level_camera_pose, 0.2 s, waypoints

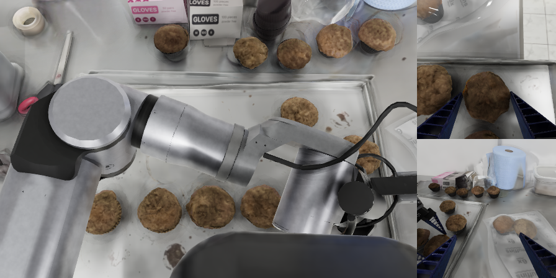R 450 532 89, -33 29 90, 94 4 33, 103. L 276 651 92, 58 82 3, 5 0 -100, 79. Camera 698, 0 95 32, 100 0 0
R613633272467529590594504533103 L569663273558582503505500400079

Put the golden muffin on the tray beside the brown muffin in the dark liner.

hold
